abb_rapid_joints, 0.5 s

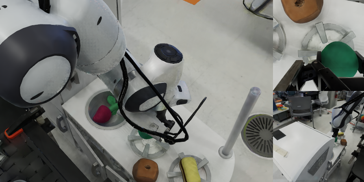R joints 3 68 -4 -91 8 151 -20, 589 -4 82, -13 2 -99, -25 97 5, 57. Camera 257 -328 1017, 36 41 -84, 75 -66 0
MoveAbsJ [2.7,67.7,-3.6,-90.8,7.8,151.3,-20.3], vmax, fine, tool0;
g_MoveTo 57.3;

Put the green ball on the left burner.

MoveAbsJ [2.1,73.3,-3.6,-84.3,7.7,150.0,-20.8], vmax, fine, tool0;
g_MoveTo 17.3;
